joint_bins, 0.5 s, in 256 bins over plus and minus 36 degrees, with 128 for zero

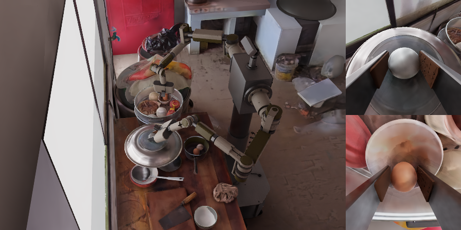R joints -8 61 -76 79 99 -23, 490 -321 262, -9 -24 -97, 94 -35 0, 44. L joints -3 41 -104 -75 50 -26, 641 230 448, 57 -41 -71, -58 -81 0, 50. Camera 735 1571 1932, -11 -71 -70, -99 16 0

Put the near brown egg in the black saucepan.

138 128 128 136 135 127 126 128 128 128 128 128 128 22
